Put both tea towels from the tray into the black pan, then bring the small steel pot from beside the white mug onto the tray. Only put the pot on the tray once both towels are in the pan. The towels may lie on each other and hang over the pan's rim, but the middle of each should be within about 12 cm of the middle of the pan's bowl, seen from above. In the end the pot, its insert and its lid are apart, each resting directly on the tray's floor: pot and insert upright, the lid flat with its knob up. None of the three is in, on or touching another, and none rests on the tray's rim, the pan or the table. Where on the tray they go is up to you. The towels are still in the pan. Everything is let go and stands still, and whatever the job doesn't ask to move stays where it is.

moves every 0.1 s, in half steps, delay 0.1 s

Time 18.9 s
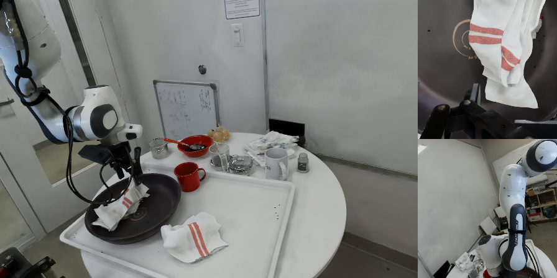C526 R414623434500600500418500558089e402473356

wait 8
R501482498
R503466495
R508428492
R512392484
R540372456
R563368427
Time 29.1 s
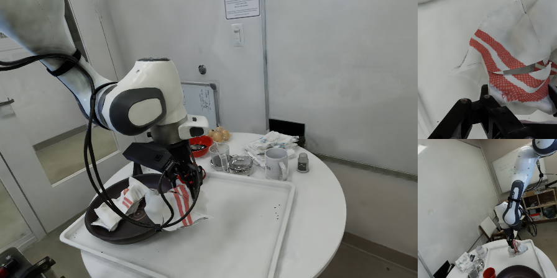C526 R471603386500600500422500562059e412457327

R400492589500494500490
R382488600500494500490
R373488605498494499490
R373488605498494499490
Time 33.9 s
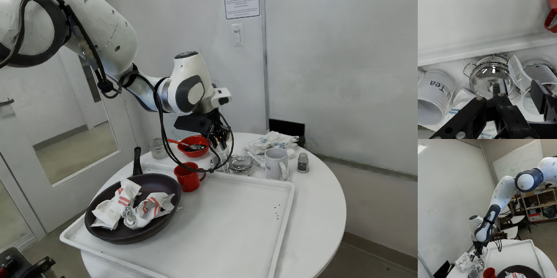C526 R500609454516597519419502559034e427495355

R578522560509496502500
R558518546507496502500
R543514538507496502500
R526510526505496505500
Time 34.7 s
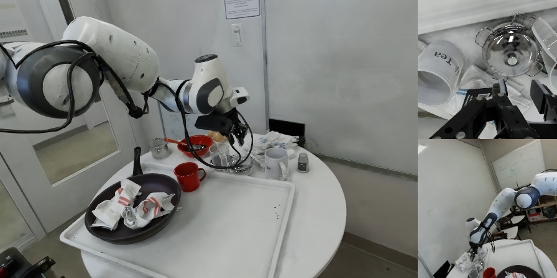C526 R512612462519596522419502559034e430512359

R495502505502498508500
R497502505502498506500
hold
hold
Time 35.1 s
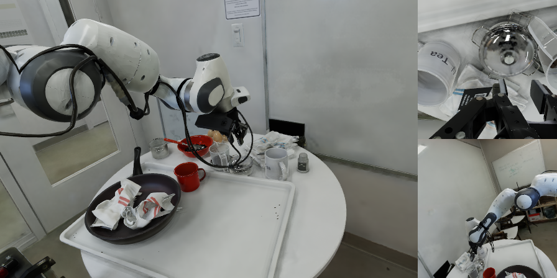C526 R511612463516596523419500558034e430514359

hold
hold
hold
hold
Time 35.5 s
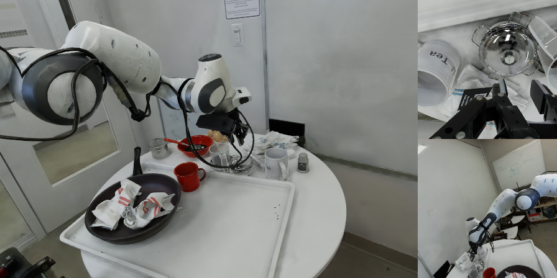C526 R511612463515596523419499558034e431515359

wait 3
R502516499503500497500
R504532501507500494500
R507550504512500491500
R509564504513500488500
R509566504513500488500
R509560504512498491500
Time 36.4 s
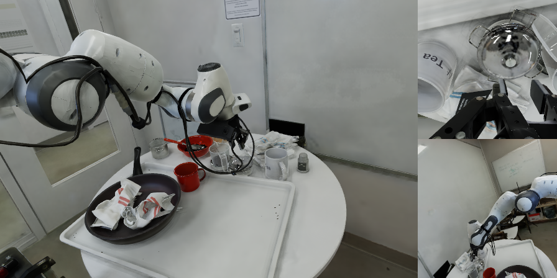C526 R512618464518594528419499558034e431518359

R509546504508498492500
R510536506508500492500
R511528509508500492500
R511526511508500492500
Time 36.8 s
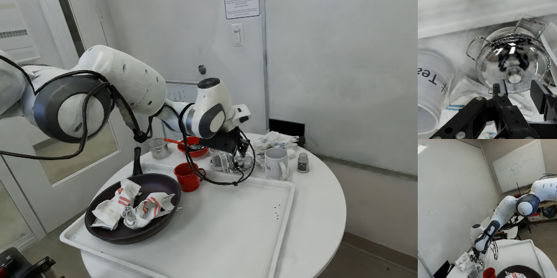C526 R512626464520593531419498558034e431523359

R510524508506500492500
R507522504506500492500
R505514503504498493500
R505506503504498493500
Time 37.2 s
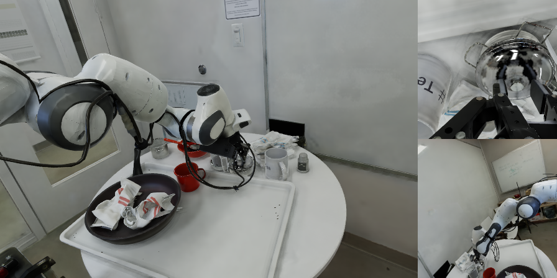C526 R513630464522592533419498558034e431526359

R504504501503498495466
R504504501503500495466
R502506499501500496469
R502506499501500496479
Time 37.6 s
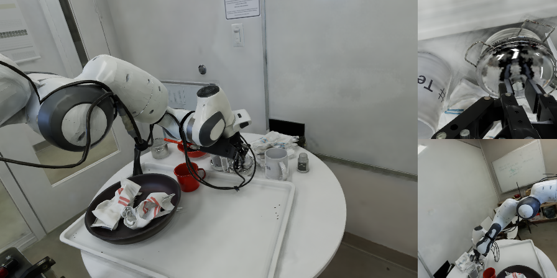C526 R513630464522591534419499558018e431526359

R502506499501500496486
R499506498499500496487
R499506496499500498487
R499506496
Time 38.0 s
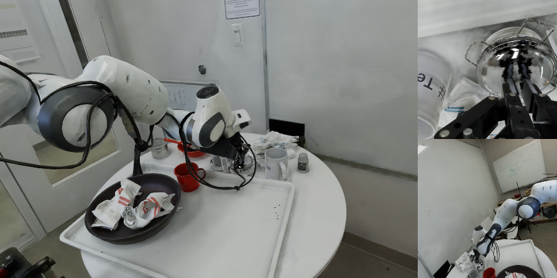C526 R514629465524591535419499558014e431526359

R498506494
R498506494
R498506494
R499496496
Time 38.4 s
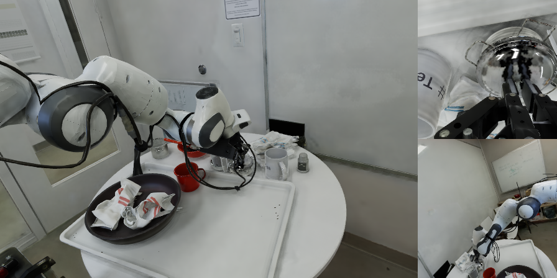C526 R514629465524590535418499558014e431526359

R501484498
R503470497
R505454495
R508440492
R509426487
R507428486
R504434484
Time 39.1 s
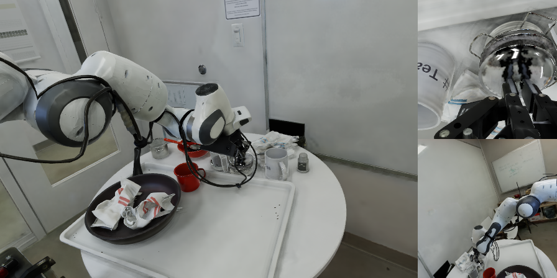C526 R515626465525590535418500558014e432524358

R498450486
R497462488
R495470491
R496472493
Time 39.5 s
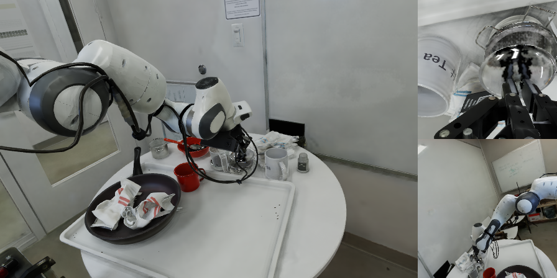C526 R516622464525590535419500558014e432519358

R497472495
R499470496
R499472496
R497480497
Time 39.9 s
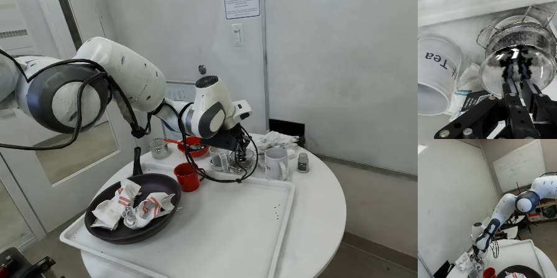C526 R516620464525590535419500558014e432518358

R495492497
R493500498
R494506502
R497506503
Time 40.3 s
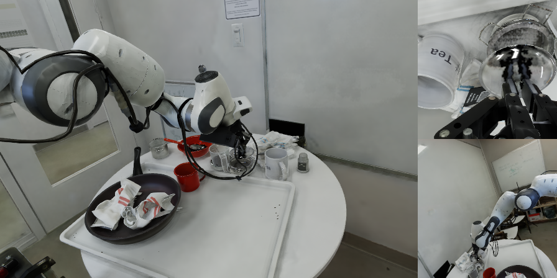C526 R515618463524591534419500558014e432515357

R499504504
R501502504
R503502503
R505502503
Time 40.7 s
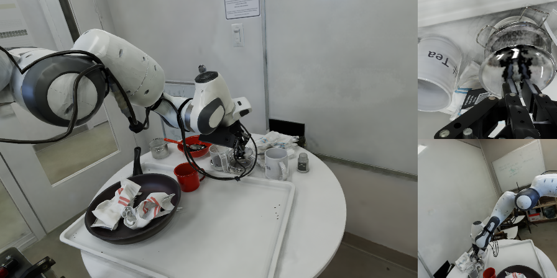C526 R515618463524591534419499558014e432515357

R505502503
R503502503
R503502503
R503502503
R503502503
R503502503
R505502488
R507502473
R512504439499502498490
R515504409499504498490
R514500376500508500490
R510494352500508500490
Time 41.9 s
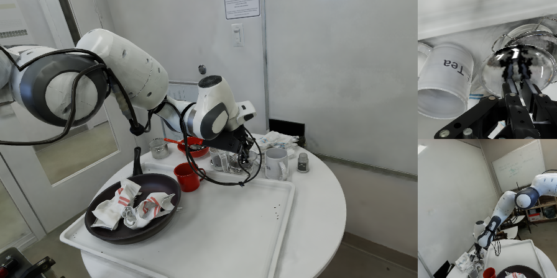C526 R519621456525591534420500559014e434513354

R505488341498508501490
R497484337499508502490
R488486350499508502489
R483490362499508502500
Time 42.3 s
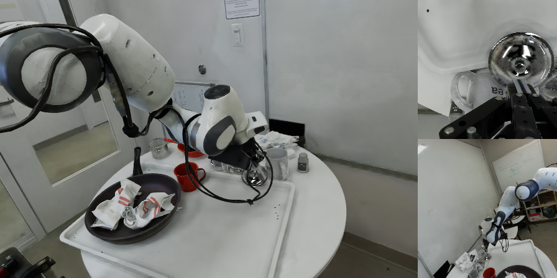C526 R524622436527591533423500563001e439505347

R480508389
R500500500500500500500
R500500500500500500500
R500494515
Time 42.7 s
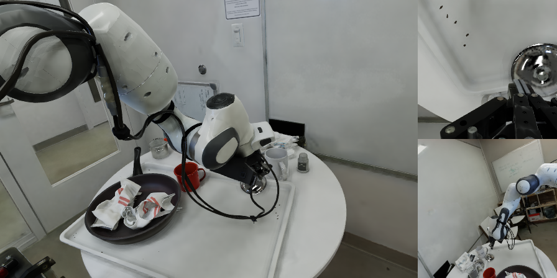C526 R525624423527591531424500565000e441499341

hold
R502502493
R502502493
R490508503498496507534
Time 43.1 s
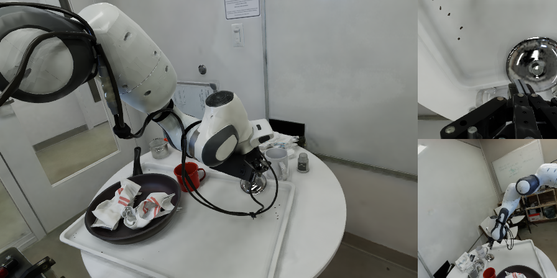C526 R525623425527591532424500564000e441500342

R476516513497490511534
R469520525498486517530
R468524534499482519522
R479532530500488515513
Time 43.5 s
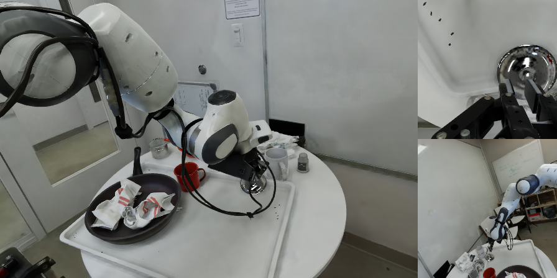C526 R521625427520593531420497561025e442501341

R493538529502494508505
R502542524
R506542521
R507538519
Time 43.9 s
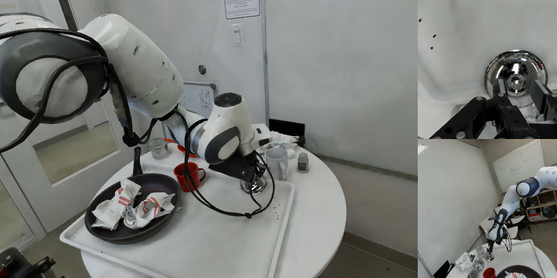C526 R519630430514594531418493557035e443505341

R510534520
R507530517
R504528515
R503518512
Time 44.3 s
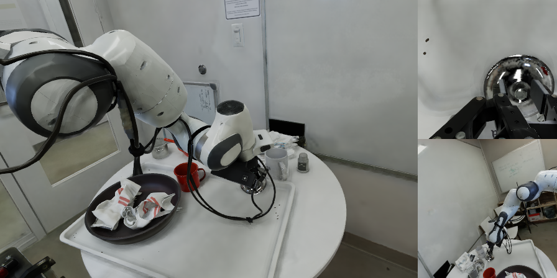C526 R520635431514594532418493557035e444511342

R503510510
R502504508500500500466
R502502506500500500466
R500504506500500500469
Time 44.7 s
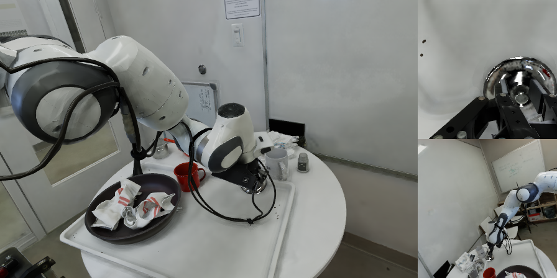C526 R520636432514594532418493557026e444513343

R499504504500500500479
R499506502500500500487
R499506502500500500487
R499506502500500500487
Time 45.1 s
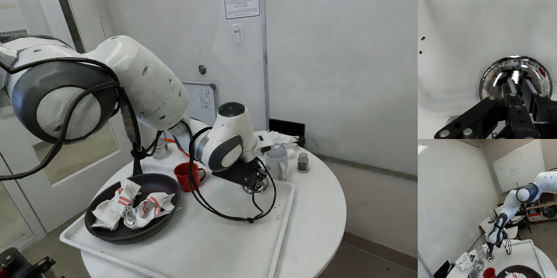C526 R520636432514594532418493557014e444513343

R499506502
R498506501
R498506501
R498506501
R498494501
R499482502
R499468502
R501452502
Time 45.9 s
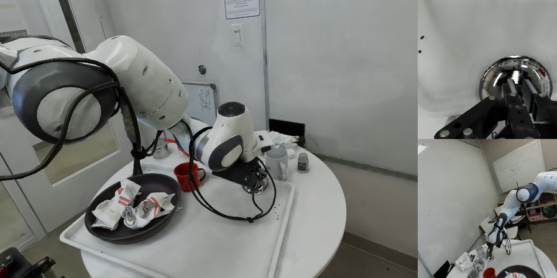C526 R520636433514594533418492557014e444513343

R499440496
R499430490
R496430485
R488436480
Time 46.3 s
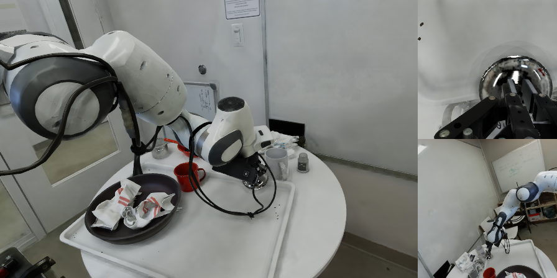C526 R521632434515593533418493557014e443511343

R485450477
R483464476
R483472476
R485474475
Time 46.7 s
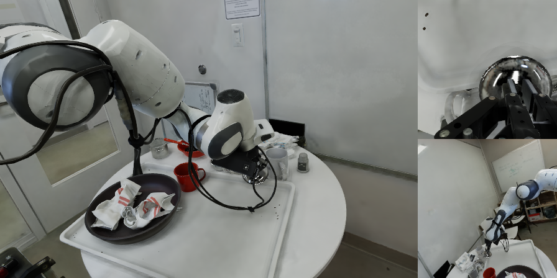C526 R521628435515593533418493557014e443508343

R487474476
R489472476
R488474478
R485484481
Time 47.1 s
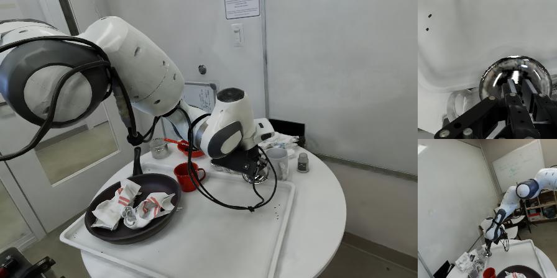C526 R522625433515593533418493557014e443506342

R480496487
R481506493
R487512499
R495510503
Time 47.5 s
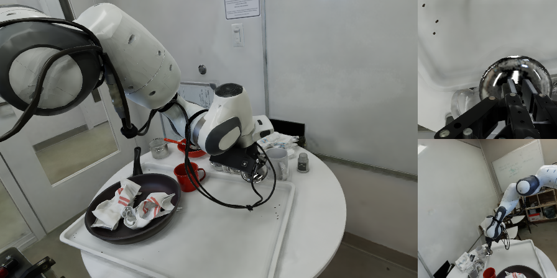C526 R520624431514594532418493557014e442502341

R502506506
R504502507
R506502507
R506502507
R508502506
R508502506
R508502506
R505502505
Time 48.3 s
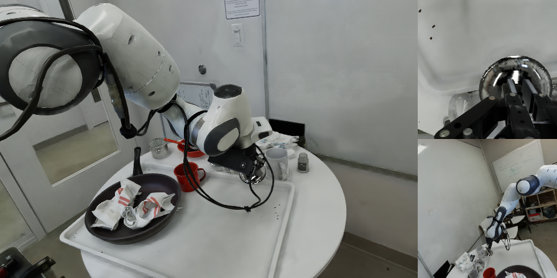C526 R519624431514594532418493557014e442502341

R505504505
R503506503
R503506503
R502504501
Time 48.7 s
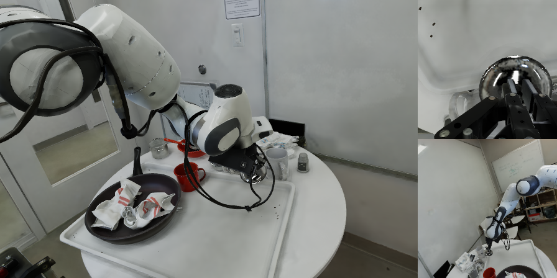C526 R519624432514594532418492557014e442502341

hold
hold
hold
hold
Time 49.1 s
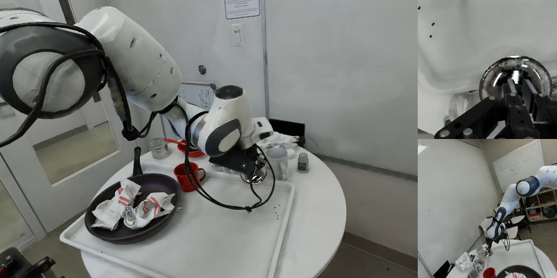C526 R520625432514594532419492557014e442503341

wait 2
R499500490492500502490
R498502478487500506490
R498504455474502511490
R501506434463504516490
R503504420453506519490
R505502418449506520490
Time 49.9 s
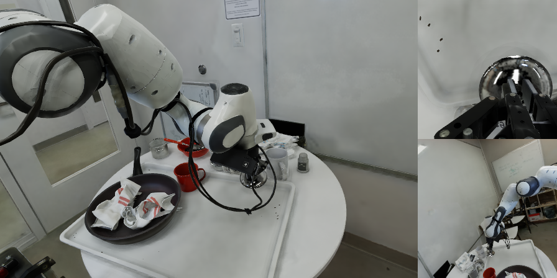C526 R519627426507597522419493558014e442503342

R504504431453506517490
R505512443460506513490
R507536459473504507490
R509556471482502503490
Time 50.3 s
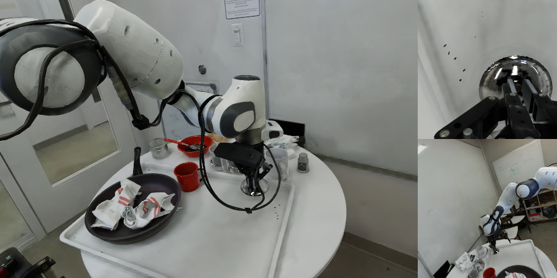C526 R519627416498600502421497561014e441505344

R507560479488502501490
R507556486491502498490
R508540490493502498490
R509528495493500498490
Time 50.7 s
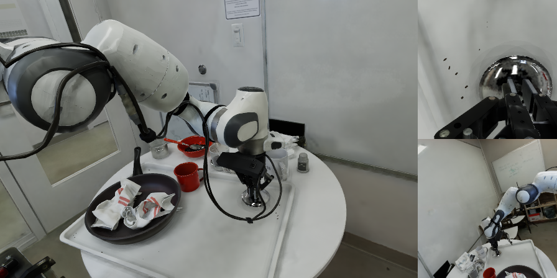C526 R518636413495600499421497562014e442512345

R512520497495500495490
R510518497495500495490
R509512495495500495490
R507510494493500498490
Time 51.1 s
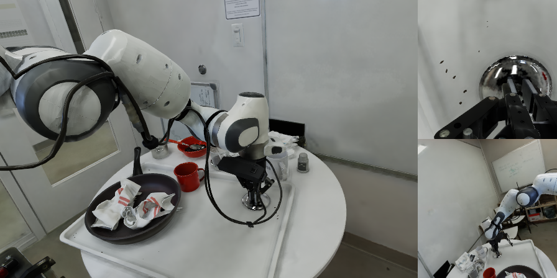C526 R519638414496600499421497562014e442515346

R506510492493500498521
R506510492493500498521
R504508491493500498521
R503508489493500498512
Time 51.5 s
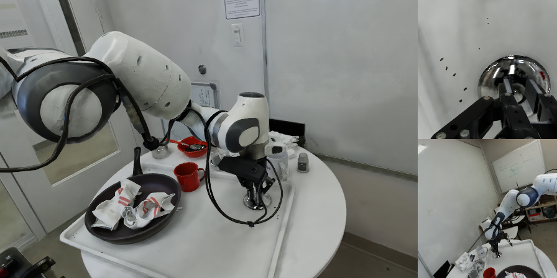C526 R519639414496600499421498562027e442516346

R501508489493502498500
R499506490
R500506492
R498506492
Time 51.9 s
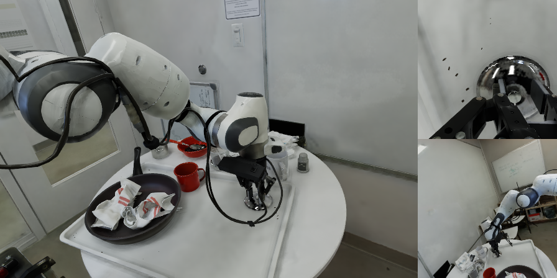C526 R520639414498600497422500562035e442516347

R498506494
R498506494
R498506494
R498506494
R498506494
R498506494
R498506494
R498506494
R498506494
R499506496
R499506496
R499506496
R499506496
R499506496
R499506496
R499506496
R499506496
R499494496
R499484496
R499472498
R499460498
R499450511504498499500
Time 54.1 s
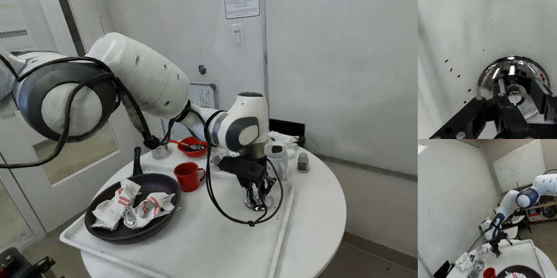C526 R520639413498600496422501562035e441516347

R498440521506498498500
R497434557515494494500
R495430588524490489500
R495426628535486484500
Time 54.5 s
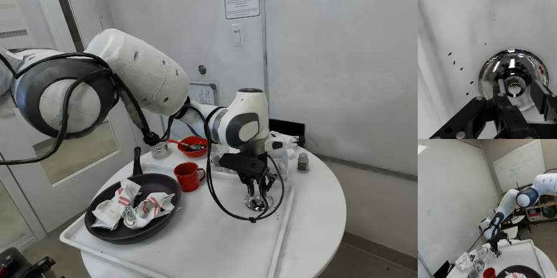C526 R522635417501600499421501562035e441515348

R493424651542482480500
R493426651542482480500
R495428642540482481500
R498436621537484484500
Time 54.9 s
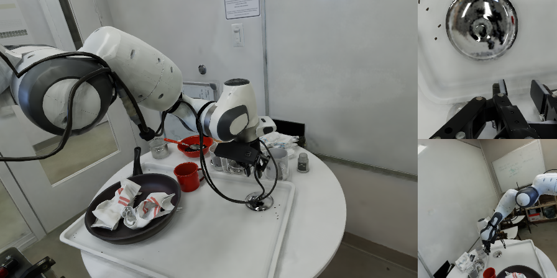C526 R521629435510598514418500557035e439515350

R502444605534486487500
R506454583528488488500
R508460566523490492500
R507468550517494495500
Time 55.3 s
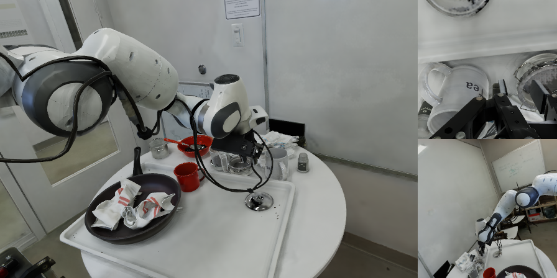C526 R521624448515595526415499552035e438515351

R506470538514496496500
R505472532514496496500
R503472528512496499500
R503472526512496499500
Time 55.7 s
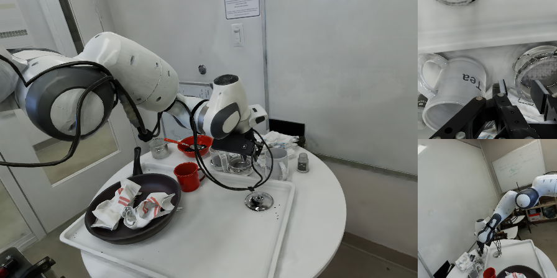C526 R521623450516594529414499551035e438517352

R500470525510496499500
R501474520510496499500
R501482510506498500500
R501490502
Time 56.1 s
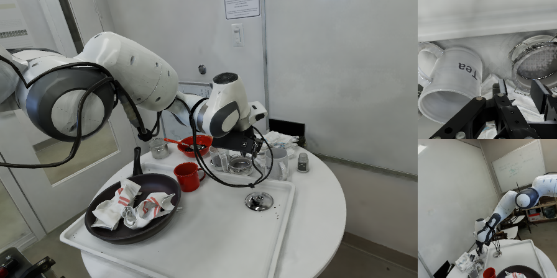C526 R521621454516593533413498550035e438517352

R499494496
R497496497
R495498497
R495498497
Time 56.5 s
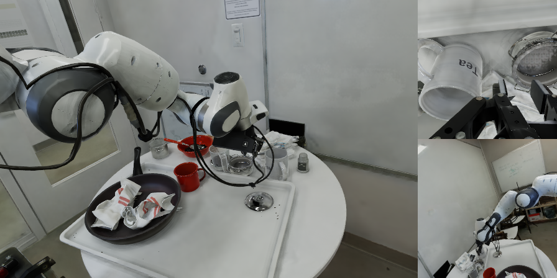C526 R522620454516593534413497550035e438517351

R495498497
R495498497
R495498497
R495498497
R497500497
R497500497
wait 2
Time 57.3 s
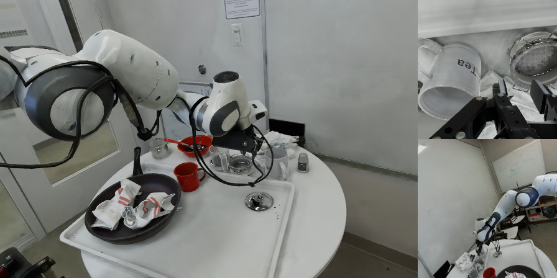C526 R521620454516593534413497549035e438516351

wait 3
R505514505501500498500
R507528511503500495500
R509544516506500492500
R513558524509500489500
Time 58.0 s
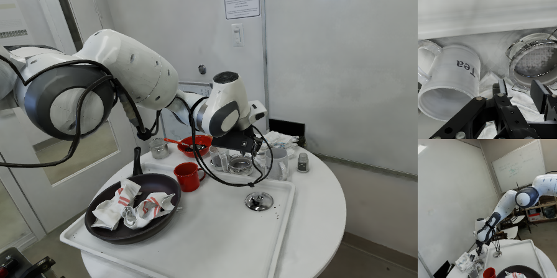C526 R521620454516593534413497549035e438516351

R513566525509500489500
R516564529509500489500
R518554528508498490500
R520544528508498490500
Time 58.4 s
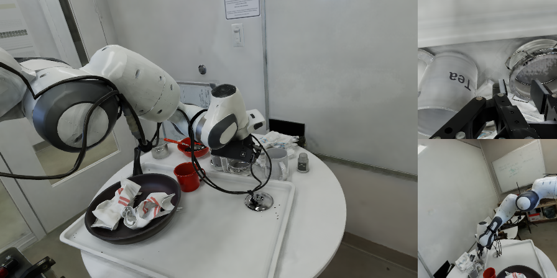C526 R520629455518591537413497550035e438523352

R521538525508498490500
R521536525508500490500
R521536523508500490500
R518536522508500490500
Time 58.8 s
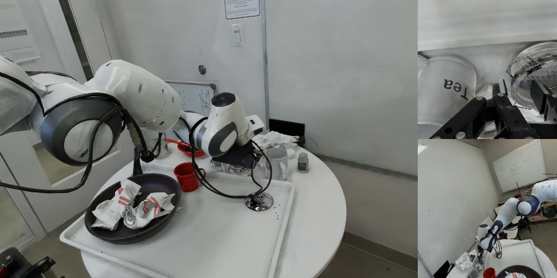C526 R521632457520590539413498550035e437528353

R515528519506498492500
R515520517504498493500
R514512515504498493466
R514508513505500495466
